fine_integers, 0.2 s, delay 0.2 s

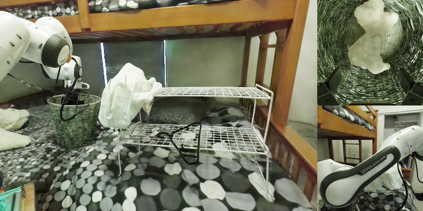R 324 633 181, -17 0 -99, 61 -78 -10, 89. Camera 213 -501 538, 51 81 -29, 84 -54 -4
32401,63315,18111,-29040,-10170,2514,8863

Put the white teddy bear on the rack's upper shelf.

32305,64428,12396,-28833,-10410,2608,8837
